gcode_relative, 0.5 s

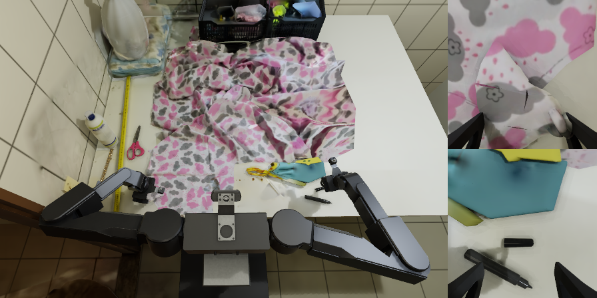R 259 -477 112, 33 8 -94, 26 -97 1, 65. L 229 362 37, -3 -8 -100, -98 19 2, 75. Camera -144 13 1210, 46 -1 -89, -1 -100 0

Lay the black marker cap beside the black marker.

T1 G91 G1 X0.0 Y0.0 Z0.0 A0.0 B0.0 C0.0 S65.1
T2 G91 G1 X-0.3 Y-0.3 Z-1.0 A0.0 B0.3 C0.0 S69.7
